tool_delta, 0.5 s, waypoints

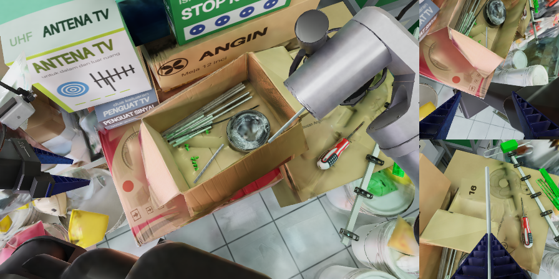R 257 514 279, 40 81 43, 68 5 -73, 6. L -252 501 87, 63 77 9, 68 -49 -55, 84. Camera 764, 0 96 28, 100 0 0

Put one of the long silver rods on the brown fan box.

R569661567487490460494 L500500500500500500501
